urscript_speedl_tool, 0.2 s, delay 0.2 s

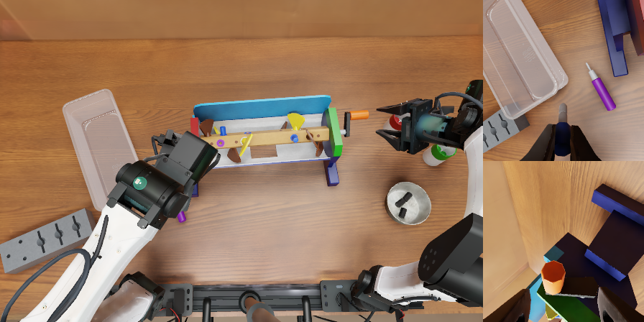R 319 701 344, -59 65 48, 12 66 -74, 50. L -157 673 194, -28 88 37, 92 36 -16, 11. Camera 917, 1 94 33, 100 -1 0

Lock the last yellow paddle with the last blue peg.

speedl(in_tool([0.018, 0.015, 0.099, 0.00, 0.04, 0.06]), a=5) # right
rq_move(121) # right
speedl(in_tool([0.099, 0.250, -0.065, -0.18, 0.66, 0.25]), a=5) # left
rq_move(255) # left
